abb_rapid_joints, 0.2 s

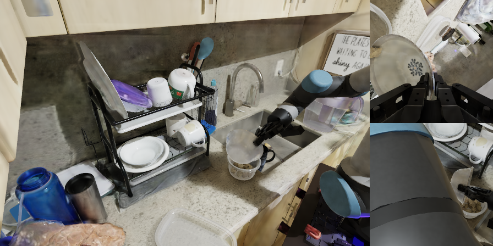R joints -217 -90 129 -71 -40 68, 373 123 212, 3 94 -34, -73 25 64, 8. Camera 104 673 637, 66 -53 -53, -63 -78 -1
MoveAbsJ [-217.2,-89.6,128.9,-70.8,-39.9,67.8], vmax, fine, tool0;
g_MoveTo 7.8;

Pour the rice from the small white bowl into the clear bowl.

MoveAbsJ [-217.9,-87.7,128.0,-67.9,-39.8,65.2], vmax, fine, tool0;
g_MoveTo 0.0;
